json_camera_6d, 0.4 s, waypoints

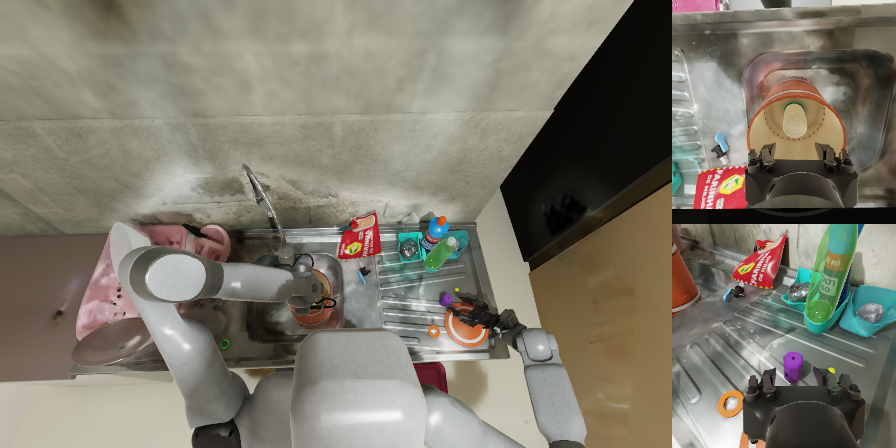R 431 286 1197, -45 -17 88, 78 -55 29, 58. L -95 221 1119, 0 24 97, -100 3 -1, 64. Camera 1378, 1 -47 -88
{"right": {"position": [0.431, 0.286, 1.197], "rotation": [-0.430, -0.819, -0.379, 0.783, -0.548, 0.294], "gripper": 0.058}, "left": {"position": [-0.095, 0.221, 1.119], "rotation": [0.032, 0.971, -0.235, -0.999, 0.030, -0.011], "gripper": 0.064}}

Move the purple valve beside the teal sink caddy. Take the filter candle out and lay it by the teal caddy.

{"right": {"position": [0.413, 0.280, 1.232], "rotation": [-0.430, -0.819, -0.379, 0.783, -0.548, 0.294], "gripper": 0.059}, "left": {"position": [-0.097, 0.252, 1.181], "rotation": [0.034, 0.970, -0.239, -0.999, 0.028, -0.027], "gripper": 0.064}}
